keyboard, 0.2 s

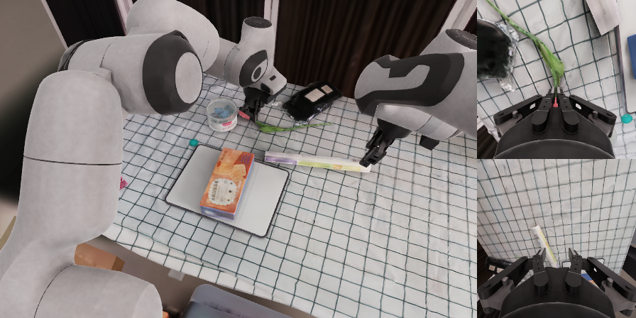R 313 624 491, -15 99 8, -48 0 -88, 50. L 47 768 758, 0 100 0, -66 0 -75, 4. Camera 795, 0 80 60, 100 1 0

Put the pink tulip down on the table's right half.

L> d16 r31 s18 e5 x3
